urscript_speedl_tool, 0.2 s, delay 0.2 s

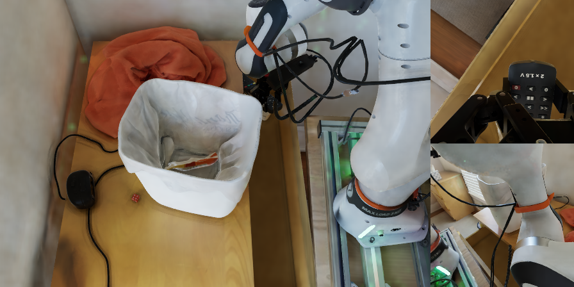R 169 1077 774, 16 96 -21, -81 1 -59, 49. Camera 1022, 0 86 51, 100 0 0

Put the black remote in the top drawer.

speedl(in_tool([-0.064, 0.009, 0.109, 0.15, -0.34, -0.45]), a=5)
rq_move(231)
